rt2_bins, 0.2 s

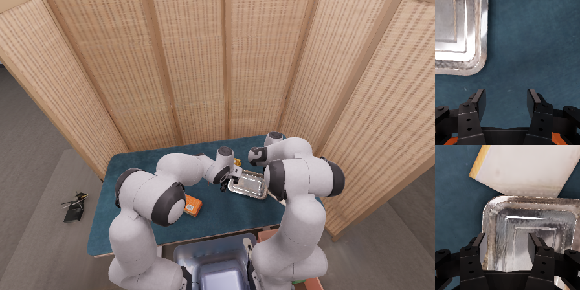R 519 -336 111, -1 0 -100, -94 34 1, 45. L 434 -73 121, -1 0 -100, -94 33 1, 45. Camera -121 -10 1131, 66 -3 -75, -8 -100 -3

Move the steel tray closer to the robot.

0 143 122 109 128 126 122 120 138 97 106 127 128 120 120
